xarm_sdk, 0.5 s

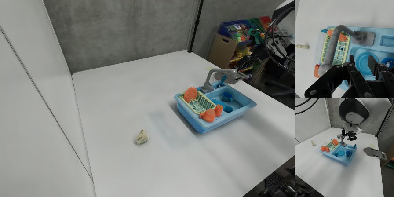R 660 -183 254, 34 54 -77, 16 -84 -52, 34. Camera 285 537 640, 66 -36 -66, -47 -88 2
arm.set_servo_cartesian([660.4, -182.8, 254.1, -146.1, -22.1, -3.4])
arm.set_gripper_position(327)

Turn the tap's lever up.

arm.set_servo_cartesian([685.4, -166.4, 191.2, -123.8, -8.1, -44.6])
arm.set_gripper_position(329)
